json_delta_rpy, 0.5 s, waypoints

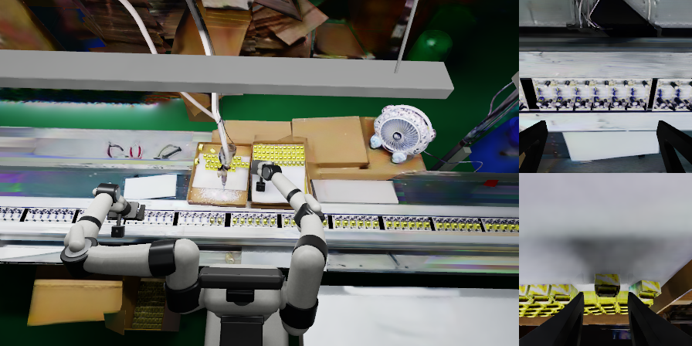R 620 -56 29, 58 -5 -82, 8 100 0, 36. L 308 479 119, 0 1 -100, -1 100 1, 89. Camera -111 -29 1288, 48 -1 -88, 2 -100 2

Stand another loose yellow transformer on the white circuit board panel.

{"right": {"position": {"x": 1.3, "y": 0.2, "z": -5.5}, "rotation": {"roll": 0.3, "pitch": -0.6, "yaw": -0.4}}, "left": {"position": {"x": 0.4, "y": 0.6, "z": -0.2}, "rotation": {"roll": 0.1, "pitch": -0.1, "yaw": -0.1}}}
